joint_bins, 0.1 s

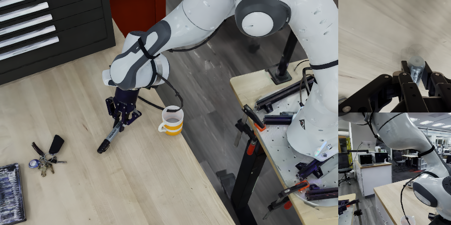R joints -34 39 6 -112 50 151 -113, 586 -251 26, 36 29 -89, -63 78 0, 21. Camera 669 538 1207, -18 -55 -82, -95 32 0

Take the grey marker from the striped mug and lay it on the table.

128 128 128 128 128 128 128 1
